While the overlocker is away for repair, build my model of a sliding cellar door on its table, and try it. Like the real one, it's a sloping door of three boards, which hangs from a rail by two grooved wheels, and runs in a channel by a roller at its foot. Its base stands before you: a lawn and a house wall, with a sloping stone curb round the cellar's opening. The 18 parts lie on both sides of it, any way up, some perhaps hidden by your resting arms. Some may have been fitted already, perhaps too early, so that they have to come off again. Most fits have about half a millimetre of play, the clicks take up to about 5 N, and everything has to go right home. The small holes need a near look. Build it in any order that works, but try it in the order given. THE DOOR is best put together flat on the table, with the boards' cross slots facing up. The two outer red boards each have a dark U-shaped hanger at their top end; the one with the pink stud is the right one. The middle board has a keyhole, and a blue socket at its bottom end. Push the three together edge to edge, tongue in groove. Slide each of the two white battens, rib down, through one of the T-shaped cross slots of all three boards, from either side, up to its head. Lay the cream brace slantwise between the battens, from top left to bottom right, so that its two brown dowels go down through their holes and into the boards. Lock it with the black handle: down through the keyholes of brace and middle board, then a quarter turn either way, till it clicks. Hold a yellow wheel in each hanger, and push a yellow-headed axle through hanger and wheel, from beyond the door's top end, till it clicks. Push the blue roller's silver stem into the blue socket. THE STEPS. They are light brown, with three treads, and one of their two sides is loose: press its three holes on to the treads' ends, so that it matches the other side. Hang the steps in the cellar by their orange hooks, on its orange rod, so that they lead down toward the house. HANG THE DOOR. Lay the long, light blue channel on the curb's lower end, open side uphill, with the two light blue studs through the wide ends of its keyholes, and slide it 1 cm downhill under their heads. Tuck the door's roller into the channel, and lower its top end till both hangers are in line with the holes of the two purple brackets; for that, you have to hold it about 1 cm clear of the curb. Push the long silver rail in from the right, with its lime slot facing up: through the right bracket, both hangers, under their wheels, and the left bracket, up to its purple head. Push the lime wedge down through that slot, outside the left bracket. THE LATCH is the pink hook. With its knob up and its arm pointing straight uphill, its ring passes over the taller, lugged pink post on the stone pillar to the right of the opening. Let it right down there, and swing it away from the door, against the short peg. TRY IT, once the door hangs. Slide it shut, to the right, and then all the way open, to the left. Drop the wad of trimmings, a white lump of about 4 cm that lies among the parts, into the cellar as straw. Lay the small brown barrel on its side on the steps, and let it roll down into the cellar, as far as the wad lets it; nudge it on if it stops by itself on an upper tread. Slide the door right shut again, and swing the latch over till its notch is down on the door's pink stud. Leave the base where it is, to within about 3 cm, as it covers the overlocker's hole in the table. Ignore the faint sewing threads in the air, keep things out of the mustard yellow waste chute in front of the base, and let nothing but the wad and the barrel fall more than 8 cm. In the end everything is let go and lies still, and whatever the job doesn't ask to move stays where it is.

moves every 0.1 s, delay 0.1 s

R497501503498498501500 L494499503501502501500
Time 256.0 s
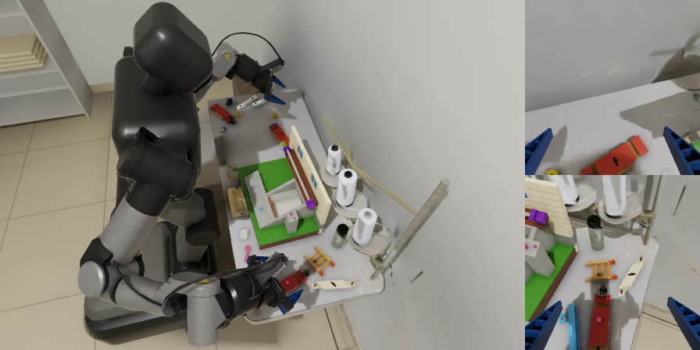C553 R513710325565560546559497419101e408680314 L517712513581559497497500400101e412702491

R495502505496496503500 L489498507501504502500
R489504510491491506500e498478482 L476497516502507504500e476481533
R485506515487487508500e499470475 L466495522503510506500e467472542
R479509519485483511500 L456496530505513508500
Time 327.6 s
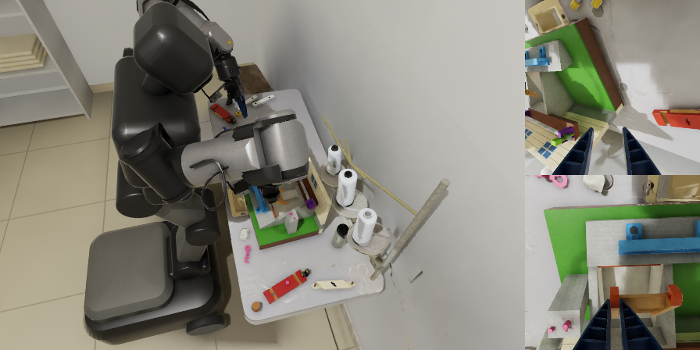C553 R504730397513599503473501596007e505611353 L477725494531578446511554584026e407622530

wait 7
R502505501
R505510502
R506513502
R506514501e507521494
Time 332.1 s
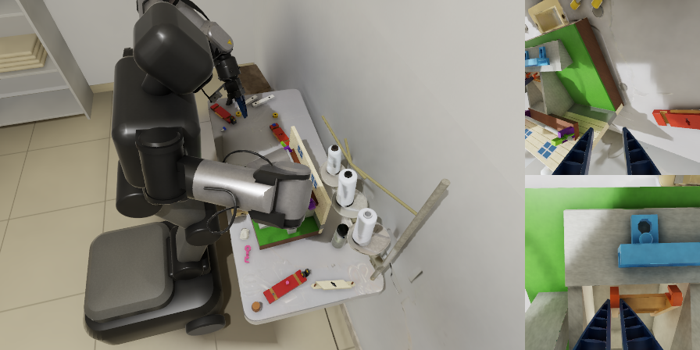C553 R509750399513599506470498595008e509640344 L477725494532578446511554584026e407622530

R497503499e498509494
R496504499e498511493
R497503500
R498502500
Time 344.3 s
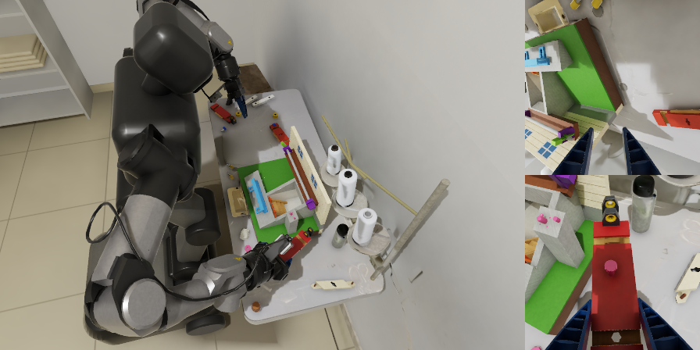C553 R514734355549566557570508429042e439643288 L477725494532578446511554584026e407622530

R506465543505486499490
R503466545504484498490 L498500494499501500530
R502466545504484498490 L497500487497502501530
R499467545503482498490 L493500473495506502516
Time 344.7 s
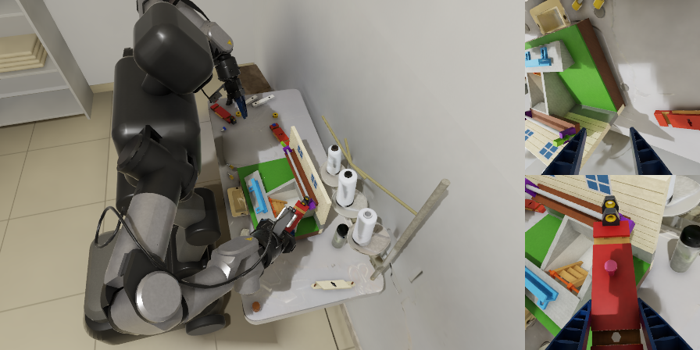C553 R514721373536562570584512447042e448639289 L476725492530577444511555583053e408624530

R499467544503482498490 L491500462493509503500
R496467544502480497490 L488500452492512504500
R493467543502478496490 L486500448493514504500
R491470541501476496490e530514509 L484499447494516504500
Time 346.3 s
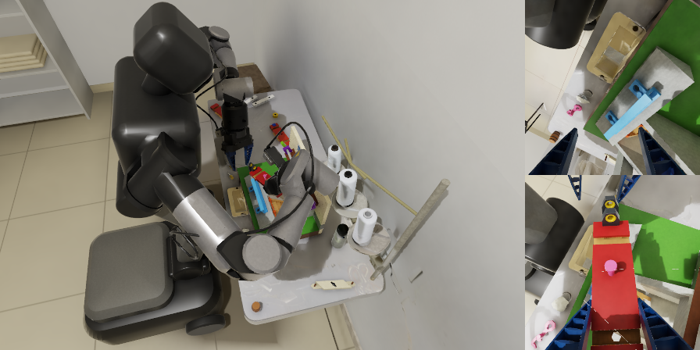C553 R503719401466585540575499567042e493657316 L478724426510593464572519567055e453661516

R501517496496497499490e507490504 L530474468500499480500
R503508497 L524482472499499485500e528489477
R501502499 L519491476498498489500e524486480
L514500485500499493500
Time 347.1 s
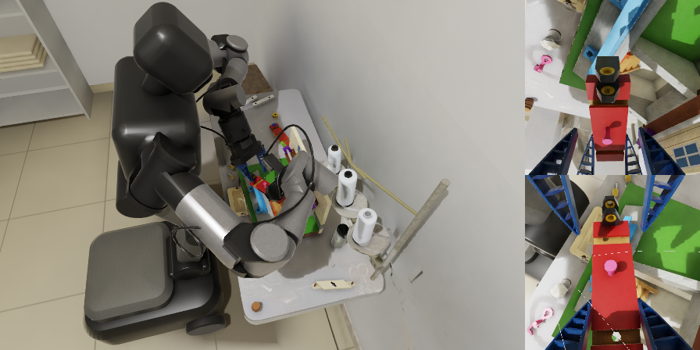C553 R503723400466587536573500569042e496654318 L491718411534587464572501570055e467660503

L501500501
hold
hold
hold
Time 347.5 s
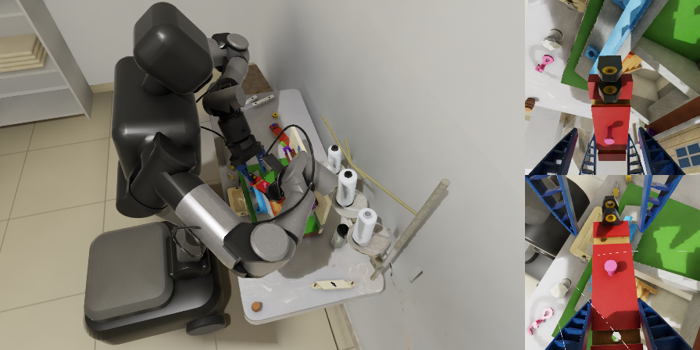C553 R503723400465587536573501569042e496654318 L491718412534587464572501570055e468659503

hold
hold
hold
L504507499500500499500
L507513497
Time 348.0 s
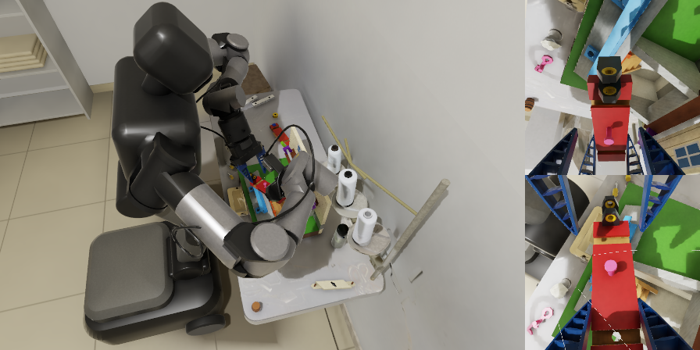C553 R503723400465587536573501569042e496653318 L493719412535586464571500570055e468659503

L502511497
L501508496e504494498
L502509495e505492497
L503508497
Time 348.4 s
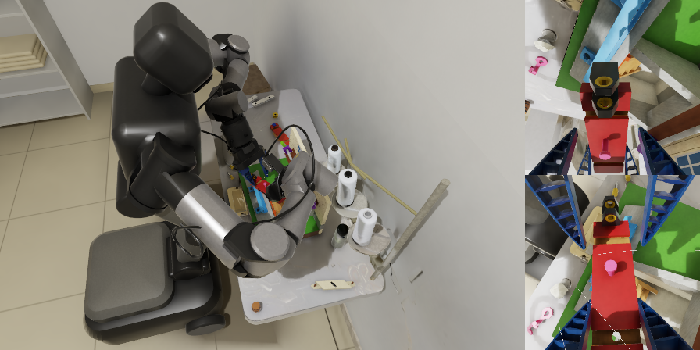C553 R503723400465587536573501569042e496653318 L494723411535587464571500570055e469660502

L501506496
L501505496
L501505497
L500506497
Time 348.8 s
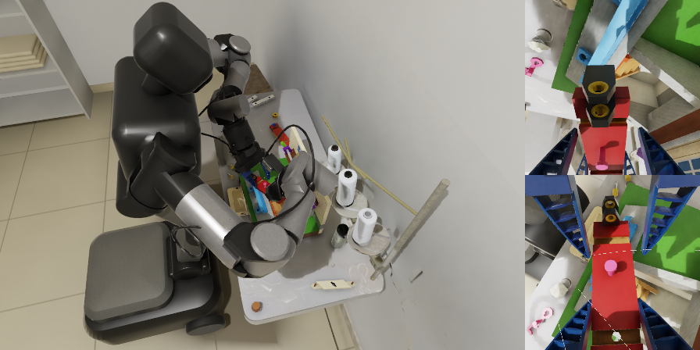C553 R503723400465587536573501569042e496653318 L495725410535587464571500570055e470660501

L500506496e503496497
L500505496e504495498
L501501498500501500460
L499500498499501500460
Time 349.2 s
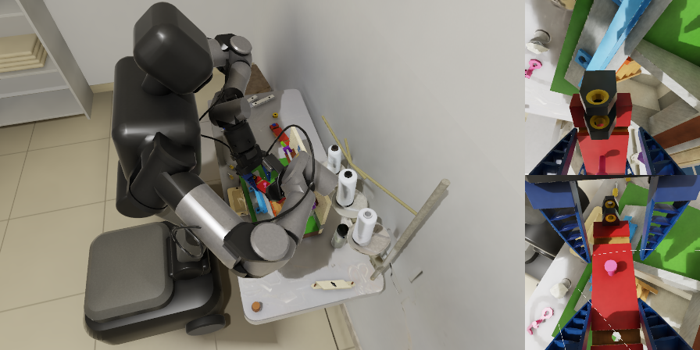C553 R504723400466587536573500568042e496653318 L495727409535587464572501570041e470659500

L500500500500501500460
L500500500500500500460
L500500500500500500460
hold
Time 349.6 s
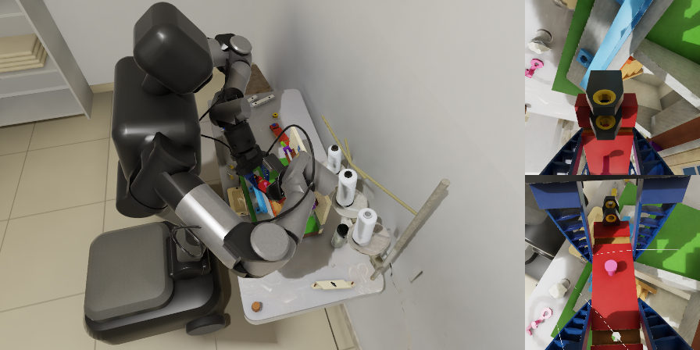C553 R504723400466587536573500568042e496653318 L495727409535586464572501570042e470659500

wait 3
R499500500500499500514
R499500500500499500512
R500500500500500500509
hold
hold
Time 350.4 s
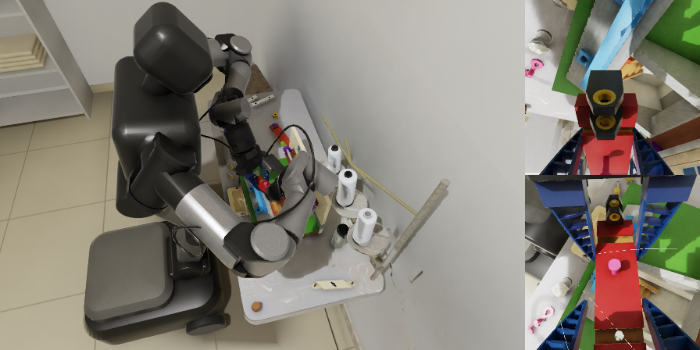C553 R503723399465587536572501569052e496653318 L495727409535586464572500569042e470659500

hold
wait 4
R502495498
R504490496
R509482490501501499500
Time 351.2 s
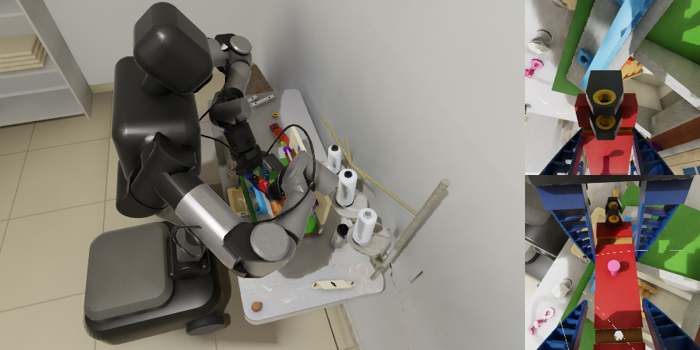C553 R504721399465586536573501569052e495651316 L495727409535586464572500570042e470659500

R513476484501502499500
R515481472501508499500e485474477
R516489464503514499500e475472468
R513504451504520500500 L500497500499497502490
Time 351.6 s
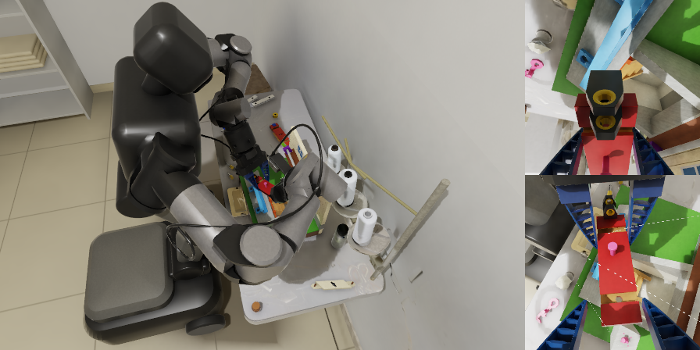C553 R509714389470585543580497560052e489643309 L495727409535586464572500570042e470659500

R511514444506525500500 L499494500498494504490e504493498
R509519439506526502500 L499488500496487507490e505491497
R507520438507526504500 L500483500495482510490
R508519441507525504500 L500479499494478513490
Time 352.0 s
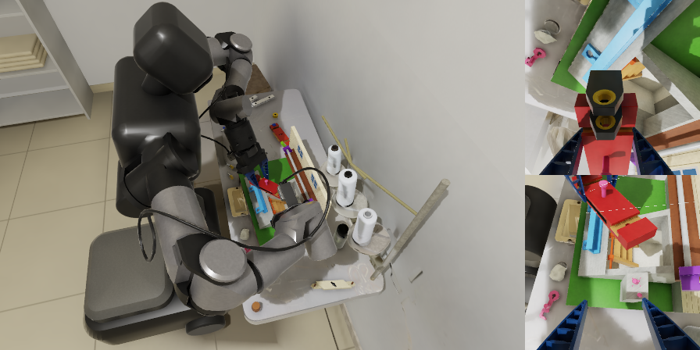C553 R515718368488577562596492528052e474633297 L495723409532588465557512582042e472657499

R507519445507522505500 L500477498493476514490
R504515460505515504500 L501476498493475513490
R501511472502510503500 L501476498494475513490e510475492
R500505488501505502500 L500477499495475513490e511469492
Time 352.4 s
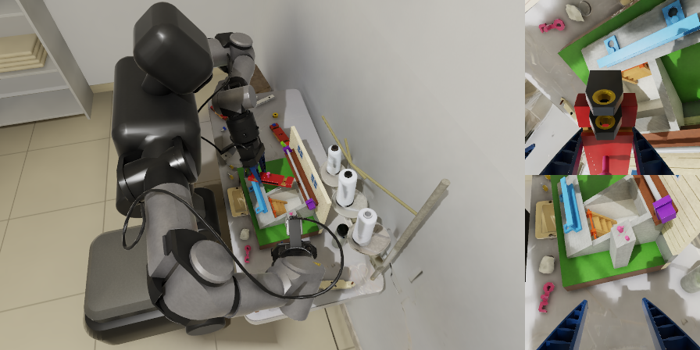C553 R518723352500571570600495504052e469629294 L494714409525591467517530594042e474653497

R499503494 L502477502496475512490
L501482506496474512490
L500486508496474513490e501481502
L499492514497474513490e498479508
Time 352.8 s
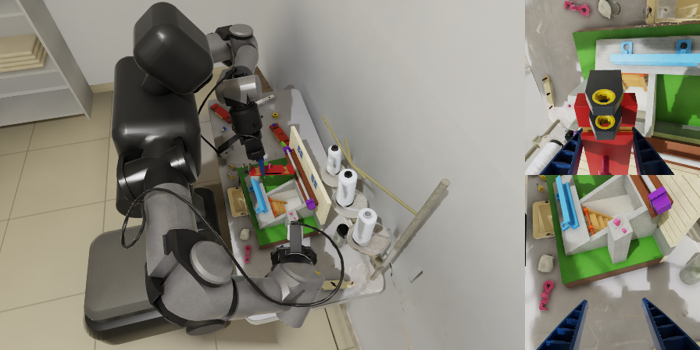C553 R518724351501572570600496503052e468629294 L494706411519593469472535590042e475646496

L502496521498473512490
L499500523498473512490
L499500523498473512490
L499501523498473512490e491483514
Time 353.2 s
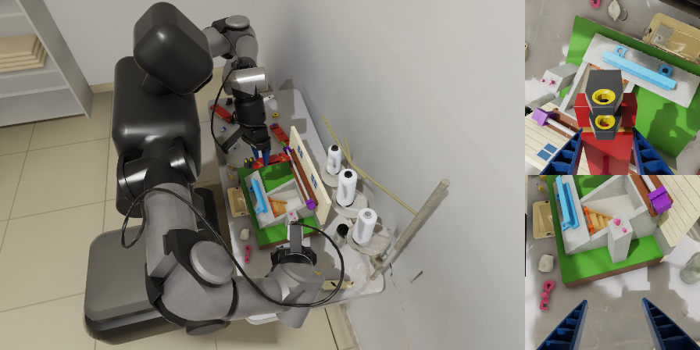C553 R517724351501572570600496503052e468629294 L494705420514595473433529569042e473641501

L499501523499472512490e491478514
L500500525501473512490
L499500523500473512490
L499500524501472511490
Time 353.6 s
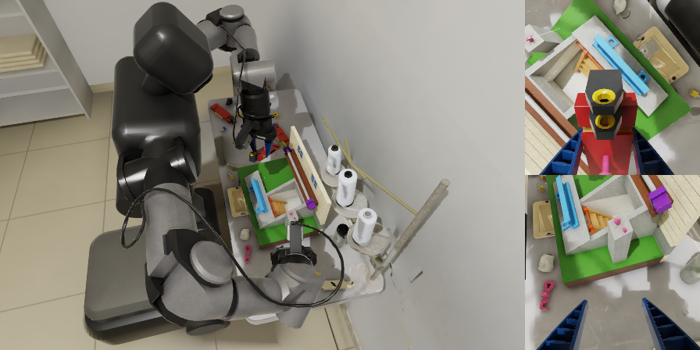C553 R517724351501572570600496503052e468629294 L494705429507597475407515534042e469635506

L498500524501472511490e490485510
L499500523501472511490e490482509
L500500524502472510490
L499500514502484506490
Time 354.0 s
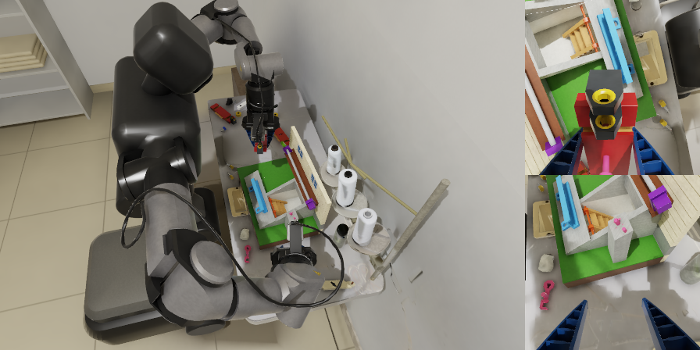C553 R517724351501572570600496503052e468629294 L493705439501598478400499492042e466632510

L499500505501496502490
hold
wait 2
R500500501 L498501509501488505490
L497501518503476509490
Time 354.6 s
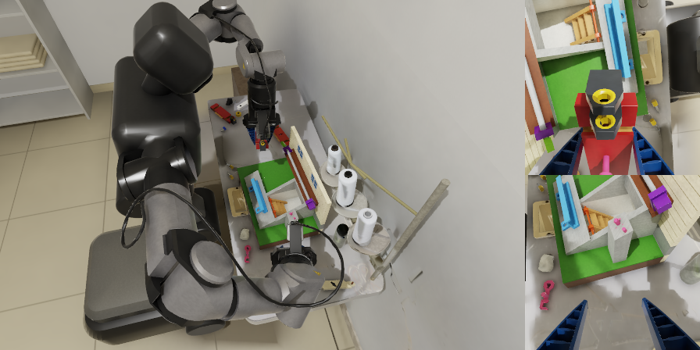C553 R517724351501572570600496503052e468629294 L493705441499598479402495481042e464631511

L498501523504472510490
L498501523504472510490
L499500524504472509490e492485504
L499500524505472509490e492483504
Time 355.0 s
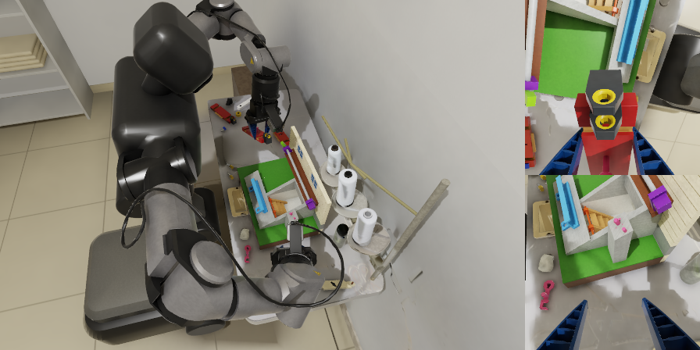C553 R517724351501572570600497503052e468629294 L491706450492598483420483442042e462629513

L501499524506471508490
L499500523506472509490
L499500523506472509490
L499500524507472508490
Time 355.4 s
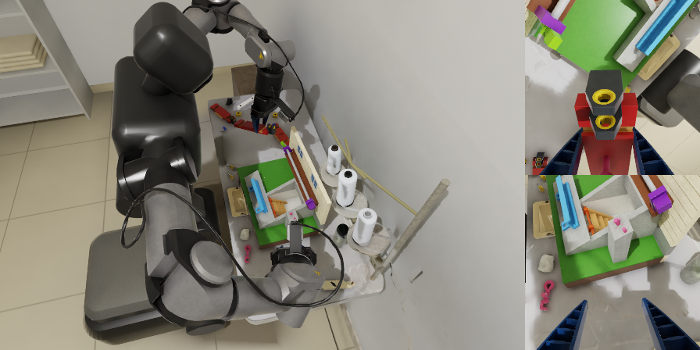C553 R517724351501572570600497503052e468629294 L491706460486598487455481412042e459624514

L499500524507472507490e495487501
L499500523507472507490e495486500
L500499524509472507490
L499500523509472507490
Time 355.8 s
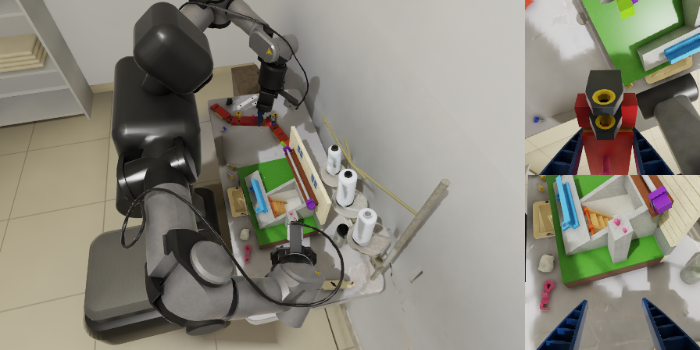C553 R517724351501572570600497503052e468629294 L491706470480597490498490401042e457622515

L499507519507477506490
L499514517506482505490
L498527510504489503490e505501496
L498536505502495502490e508505495
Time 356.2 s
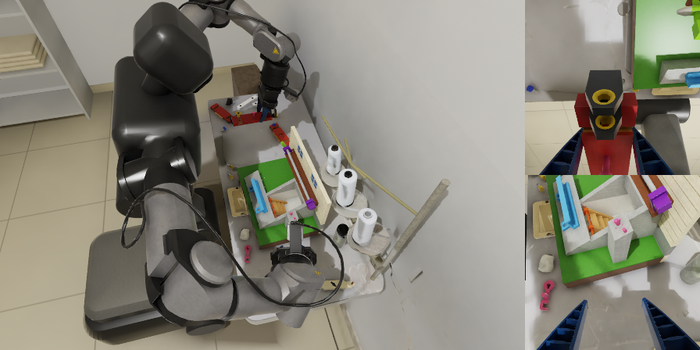C553 R517724351501572570600497503052e468629294 L491712476476597492526499404042e458623515

L497540503
L499545501
L497546500
L497546500
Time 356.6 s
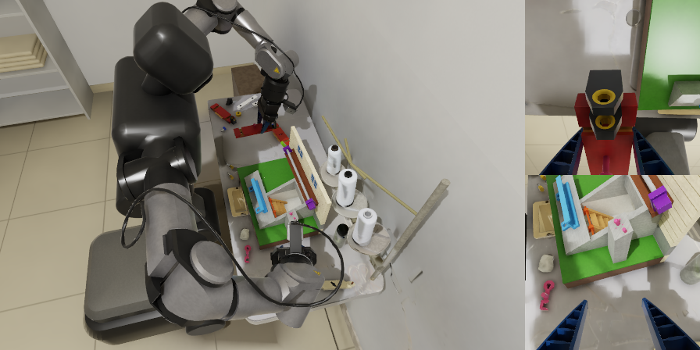C553 R517724351501572570600497503052e468629294 L491729477476597493528500404042e462630513

L497546501
L497546500e505535497
L497546500e503538497
L497546498
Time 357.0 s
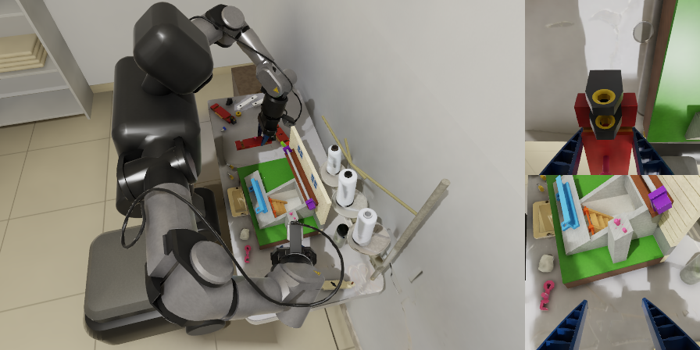C553 R517724351501572570600497503052e468629294 L491748477475597493528500404042e465642510

L498542498
L498538499
L498527500
L498518500e497517498
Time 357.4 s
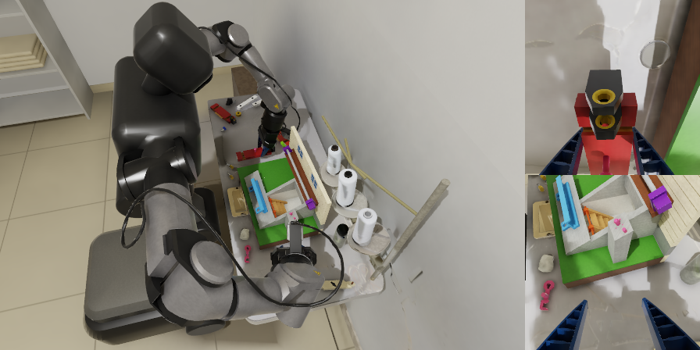C553 R517724351501572570600497503052e468629294 L490763477475597493528500404042e466652508

L499509500e496511501
L498503498
hold
hold
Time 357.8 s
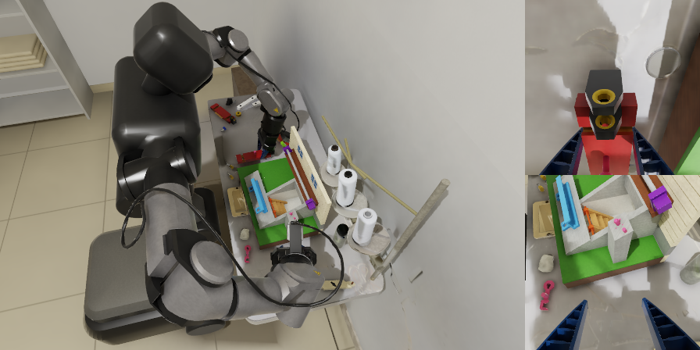C553 R517724351501572570600497503052e468629294 L490765477475597493528500404042e466656507

hold
L500504500
L500507500500499500490
L499507499
L500506499
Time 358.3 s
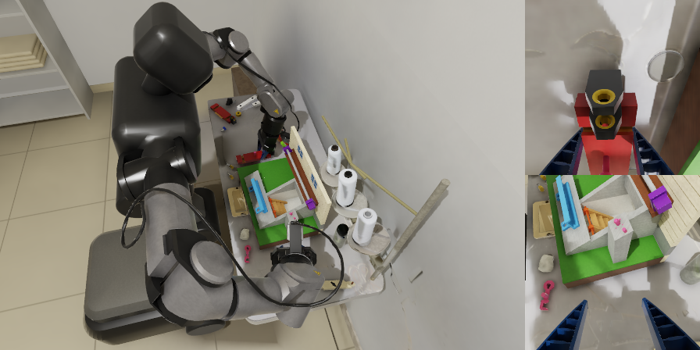C553 R517724351501572570600497503052e468629294 L490767477475597493528500404042e466657506

L500506500
L500506500
L499506500
L499505500
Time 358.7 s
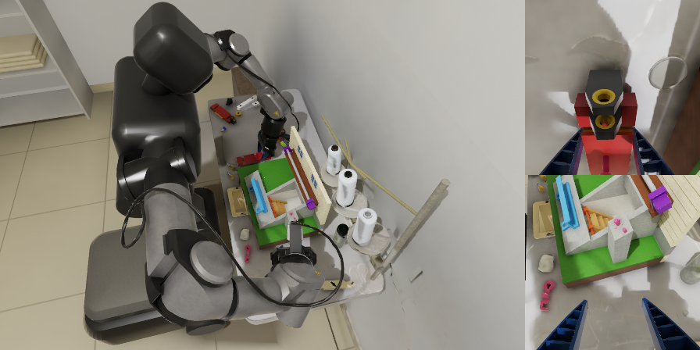C553 R517724351501572570600497503052e468629294 L491769477475597492529500404042e466659506

L499502501
L500501500
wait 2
L500501500500500500514
L500501501500500500506
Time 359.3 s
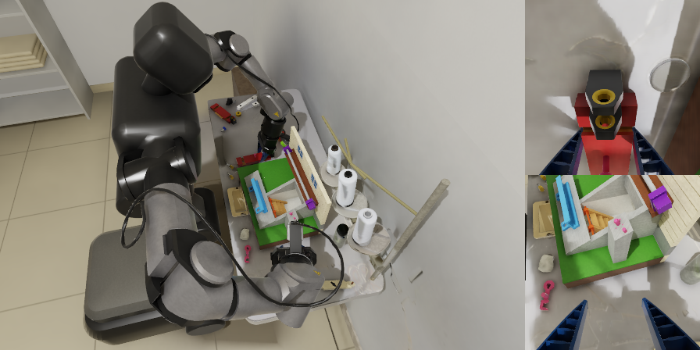C553 R517724351501572570600497503052e468629294 L491769477475596493529500404046e466659505

hold
hold
hold
hold
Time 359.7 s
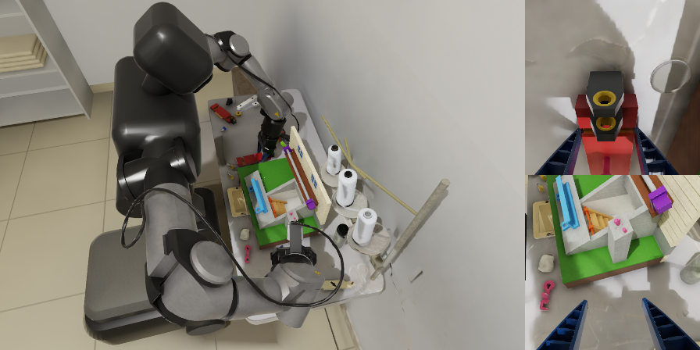C553 R517724351501572570600497503052e468629294 L490770477475597493529500404047e466659505

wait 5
L501495500
L502491500
L506481502
L509473503500501499500
L513473508500507498500
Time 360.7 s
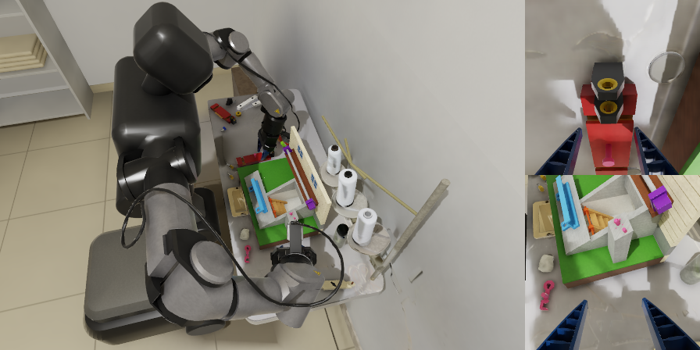C553 R517724351501572570600497503052e468629294 L492763478475596493528500404047e466656507

L513477513500512498500
L514486519500518497511
L515494524500524496511
L515499528500526497506
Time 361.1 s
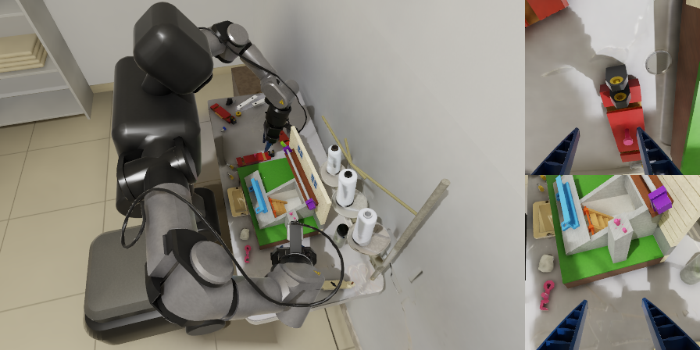C553 R517724351501572570600497503052e468629294 L497758485477597499500499400057e467651508

L515500529501527497500
L514501528501527498500
L513502527501527499500e499506499
L513502528502527499500e499507499
